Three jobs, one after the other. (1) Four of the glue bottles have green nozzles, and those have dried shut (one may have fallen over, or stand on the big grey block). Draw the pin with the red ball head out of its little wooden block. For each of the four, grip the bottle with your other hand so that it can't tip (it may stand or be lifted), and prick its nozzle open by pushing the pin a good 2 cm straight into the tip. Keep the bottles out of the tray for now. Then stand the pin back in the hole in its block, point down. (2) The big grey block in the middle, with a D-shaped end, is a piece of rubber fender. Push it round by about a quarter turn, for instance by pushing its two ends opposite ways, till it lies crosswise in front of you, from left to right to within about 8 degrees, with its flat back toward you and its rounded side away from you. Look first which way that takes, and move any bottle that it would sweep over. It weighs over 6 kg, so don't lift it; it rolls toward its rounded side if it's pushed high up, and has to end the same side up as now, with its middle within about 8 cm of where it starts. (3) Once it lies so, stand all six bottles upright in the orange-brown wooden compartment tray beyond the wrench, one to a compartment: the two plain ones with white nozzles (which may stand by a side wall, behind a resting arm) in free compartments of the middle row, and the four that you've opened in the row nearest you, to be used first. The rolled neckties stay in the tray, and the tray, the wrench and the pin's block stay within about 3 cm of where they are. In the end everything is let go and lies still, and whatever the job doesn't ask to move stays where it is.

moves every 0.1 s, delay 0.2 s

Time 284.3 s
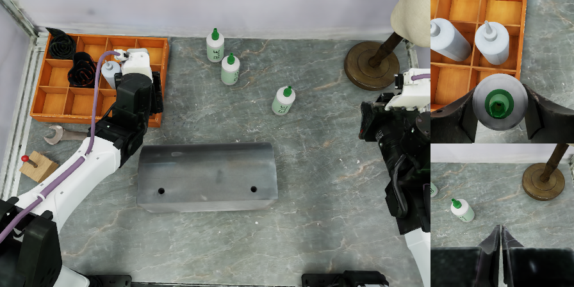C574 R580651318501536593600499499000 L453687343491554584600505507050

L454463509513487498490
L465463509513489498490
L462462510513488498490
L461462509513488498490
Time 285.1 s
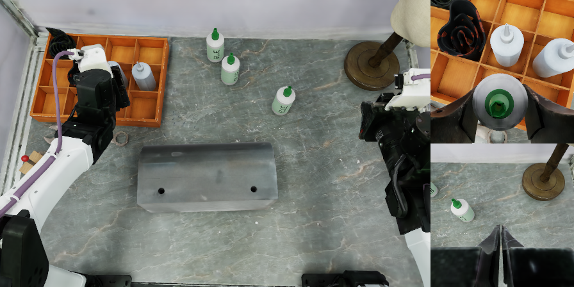C574 R580651318501536593600499499000 L431685345477552582597505524050

L457463508512488499490
L466463508511490499490
L463461509511489499490
L462460510511489499490
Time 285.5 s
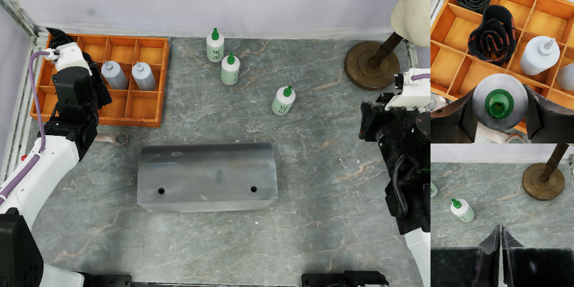C574 R580651318501536593600499499000 L419685345469552579594505534050

L457458511511487499490
L467459512511490499490
L463463512510489499490
L461469511509489499490
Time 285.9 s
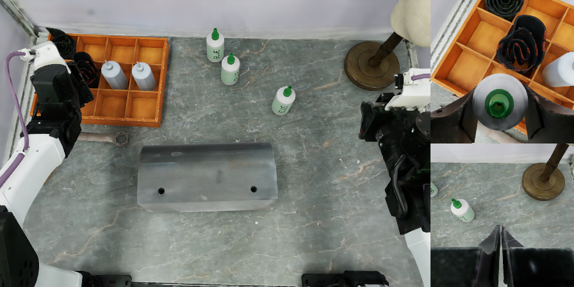C574 R580651318501536593600499499000 L406682345460551576590504544050

L458473511508488499490
L458482512507488499490
L456490511506487499490
L468498510506490499490
